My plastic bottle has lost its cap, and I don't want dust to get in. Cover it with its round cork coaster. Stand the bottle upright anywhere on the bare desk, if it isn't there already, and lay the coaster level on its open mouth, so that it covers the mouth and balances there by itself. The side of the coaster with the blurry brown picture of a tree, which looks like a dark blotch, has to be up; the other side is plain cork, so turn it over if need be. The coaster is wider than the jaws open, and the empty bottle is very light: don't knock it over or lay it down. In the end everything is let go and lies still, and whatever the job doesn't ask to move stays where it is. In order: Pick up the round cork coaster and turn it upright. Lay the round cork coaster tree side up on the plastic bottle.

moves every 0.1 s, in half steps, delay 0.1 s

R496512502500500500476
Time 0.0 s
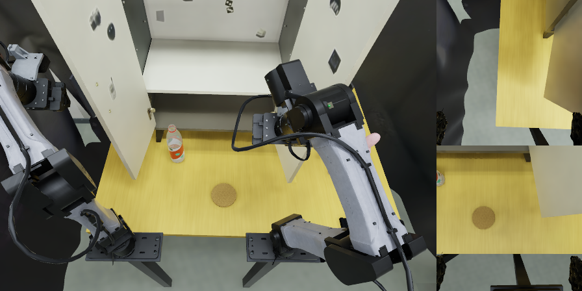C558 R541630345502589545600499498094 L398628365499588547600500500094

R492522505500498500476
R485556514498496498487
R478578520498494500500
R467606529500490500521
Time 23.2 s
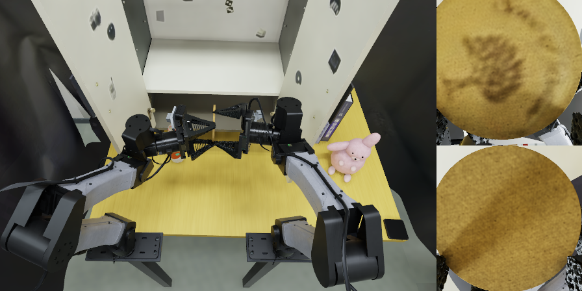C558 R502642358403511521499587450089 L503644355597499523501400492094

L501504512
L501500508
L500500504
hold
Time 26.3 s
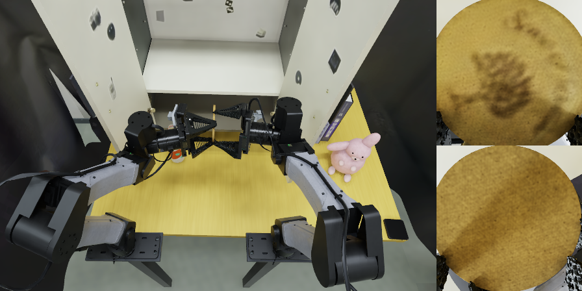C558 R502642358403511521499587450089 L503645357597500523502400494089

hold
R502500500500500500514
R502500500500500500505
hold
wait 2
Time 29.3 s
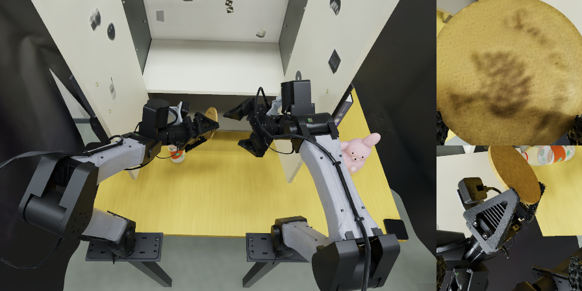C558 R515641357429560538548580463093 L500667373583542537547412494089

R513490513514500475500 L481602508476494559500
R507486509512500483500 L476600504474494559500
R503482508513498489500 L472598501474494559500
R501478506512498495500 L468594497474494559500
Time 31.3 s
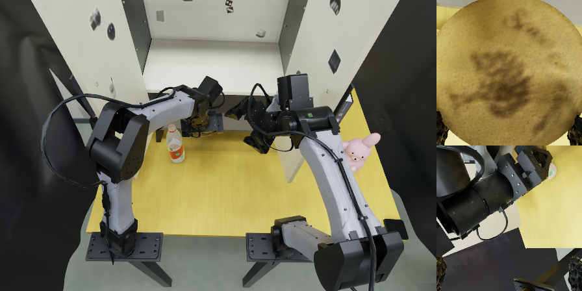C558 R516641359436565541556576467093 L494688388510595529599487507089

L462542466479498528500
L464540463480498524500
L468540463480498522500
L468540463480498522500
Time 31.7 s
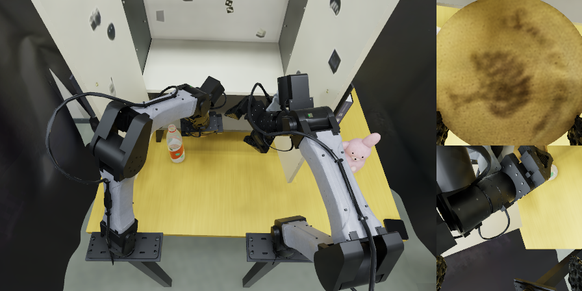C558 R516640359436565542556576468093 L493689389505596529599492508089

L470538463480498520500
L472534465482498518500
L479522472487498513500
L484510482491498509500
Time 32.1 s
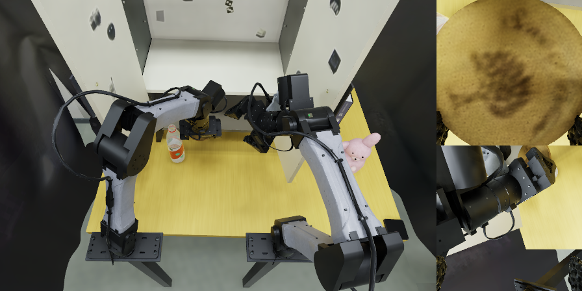C558 R516640359436565542556576468093 L490693386499597523600499508089

L491506487494498505500
L495504492
L498502498
hold
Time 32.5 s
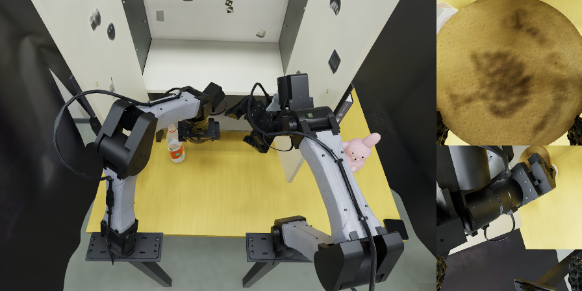C558 R516640359436565542556576468093 L489693384496598520600502508089

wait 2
L496502502
L488502505
L473502511
L459504516
L436504525
L424506526
L422504528502506498500
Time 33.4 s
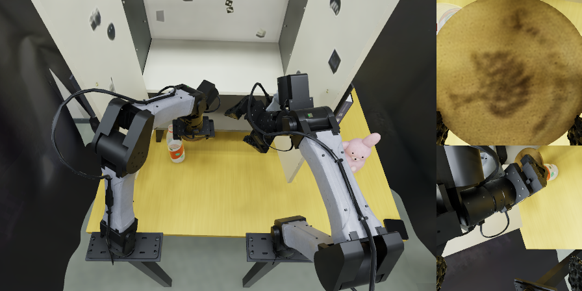C558 R516640359436565542556576468093 L480695387493598518599505512089

L432498527504508496500
L460492522505510493500
L470490521507510491500
L476490521509510489500
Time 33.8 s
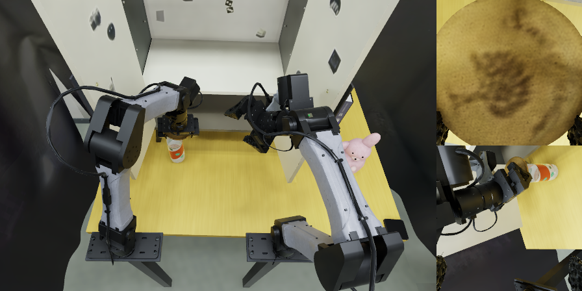C558 R516640359436565542556576468093 L469696389491598516599507512089

L474490521509510489500
L474488523509508491500
L484490522509508491500
L492492519509508491500
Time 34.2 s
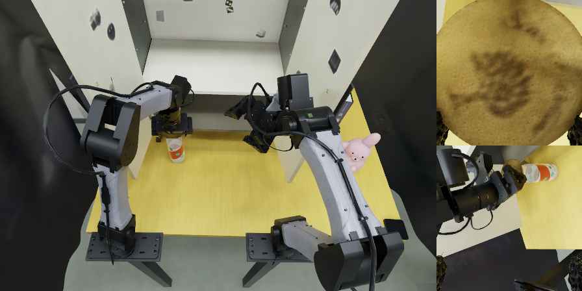C558 R516640359436565542556576468093 L464697391492598515599507511089

L496496517509508491500
L497498514509508491500
L501504512509506491500
L503508510507506491500
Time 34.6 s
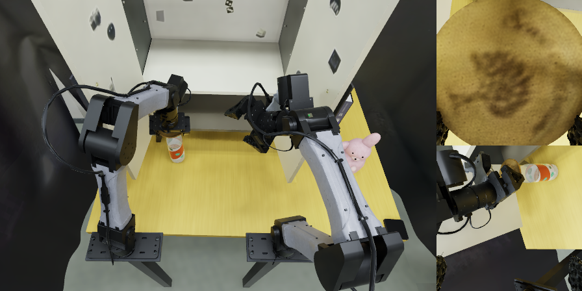C558 R516640359436565542556576468093 L463698392492598516599506510089

L505504510507506491500
L505504508507504491500
L505506506505504491500
L502504504505504491500
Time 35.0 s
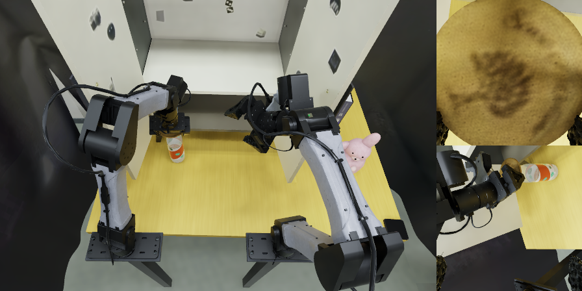C558 R516640359436565542556576468093 L463698393493598518599506510089

L502504502503504492500
L502504500503504494500
L502504500501504494500
L502504500501504494500
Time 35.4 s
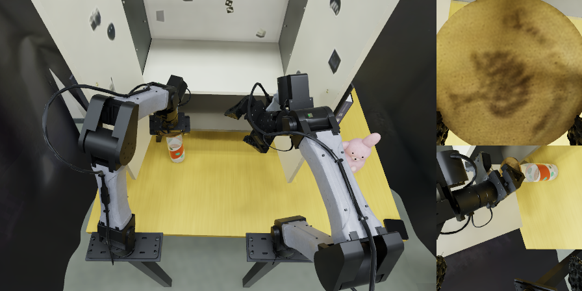C558 R516640359436565542556576468093 L463698393493598519599505510089

L502502498501504494500
L502502496
L502502496
hold
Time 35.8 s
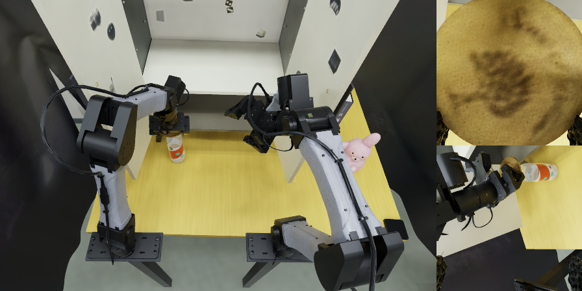C558 R516640359436565542556576468093 L463699393496598520600503509089

hold
hold
L500500498500500500514
L500500498500500500506
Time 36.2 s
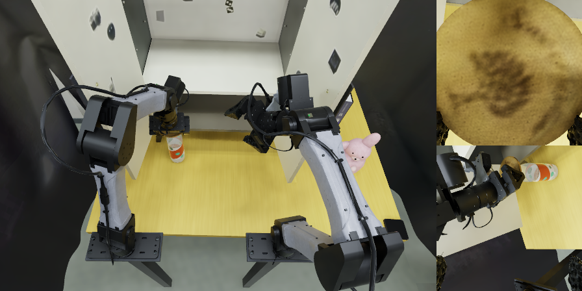C558 R516640359436565542556576468093 L463699393496598520600502508090

L500498498
L501490508
L501490508
L501488506
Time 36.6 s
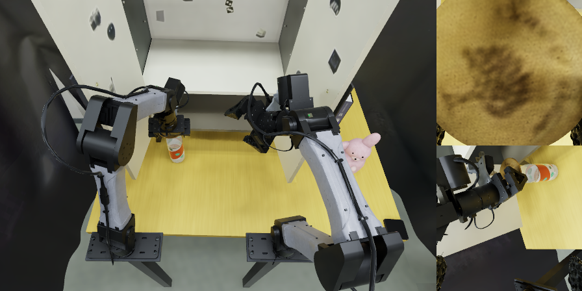C558 R516640359436565542556576468093 L463700392496598518600502508094

L502488502
L502486496
L503482488
L504476481
L507458473506498499500
L509446465506498499500
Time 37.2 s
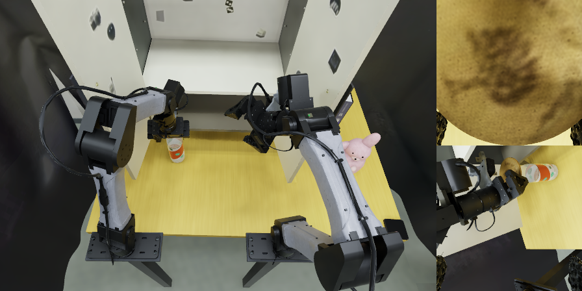C558 R516640359436565542556576468093 L462699389496598518600502508094

L511434453
L510430439
L505436433
L501444434496496502500
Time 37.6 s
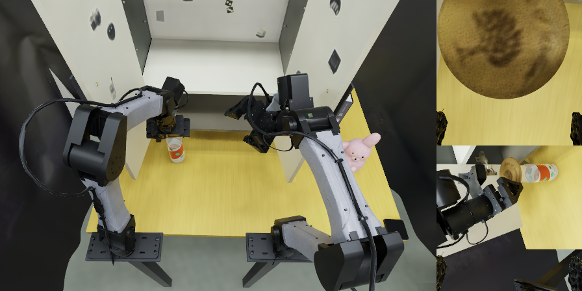C558 R516640359436565542556576468093 L464691385498597522600500506094

L499460446494494503500
L495474454494494505500
L497486466494494505500
L495492474494496505500
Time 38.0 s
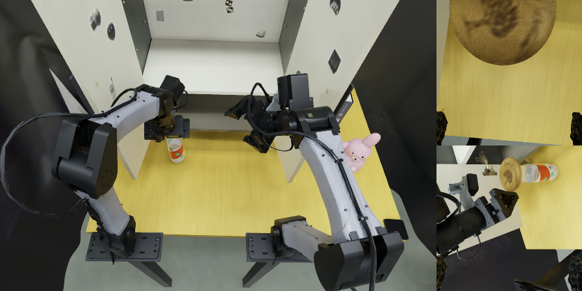C558 R516640359436565542556576468093 L465684379499597522600500507094

L496492482496496504500
L496492484498496504500
L497492486
L497492486
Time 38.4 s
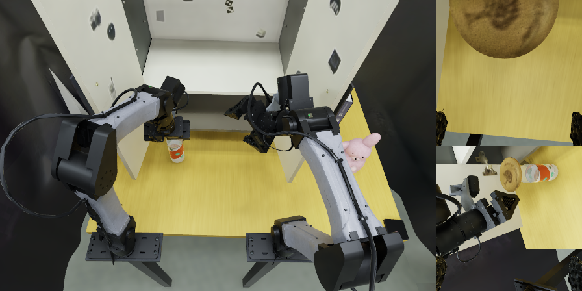C558 R516640359436565542556576468093 L465685378499598521600500507094

L495492488
L493494493
L494498497
hold
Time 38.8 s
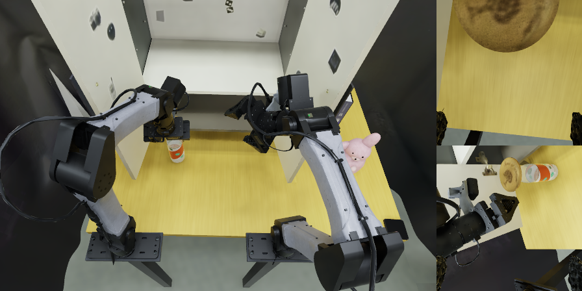C558 R516640359436565542556576468093 L465683376498598521600501508094

hold
hold
hold
hold
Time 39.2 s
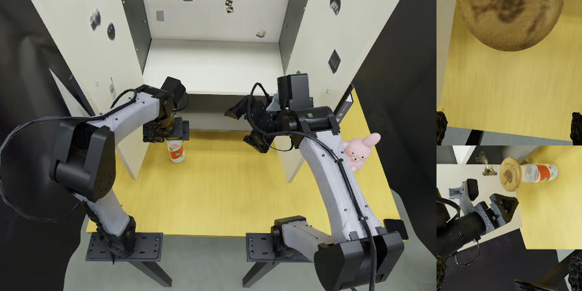C558 R516640359436565542556576468093 L464683376496598521600502509094

hold
hold
hold
hold
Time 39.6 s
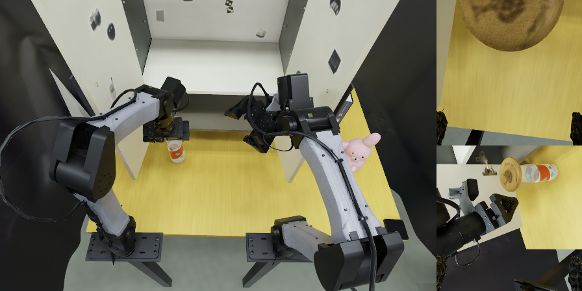C558 R516640359436565542556576468093 L464683376496598521600502509094

hold
hold
hold
hold
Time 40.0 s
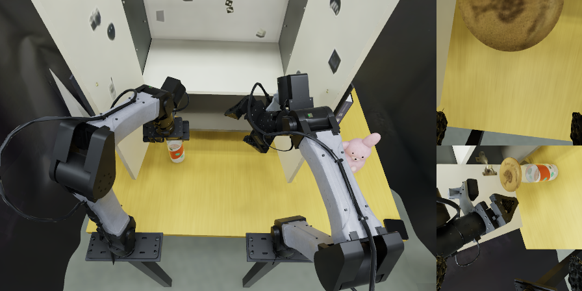C558 R516640359436565542556576468093 L464683376496598521600502509094

hold
hold
hold
hold
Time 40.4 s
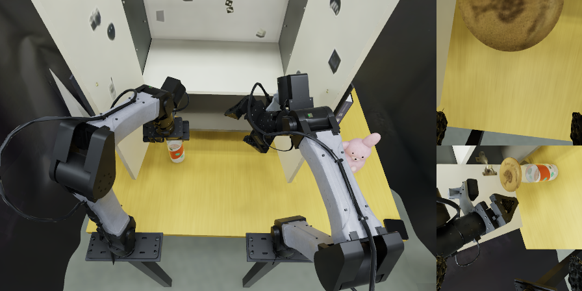C558 R516640359436565542556576468093 L464683376496598521600502509094

done
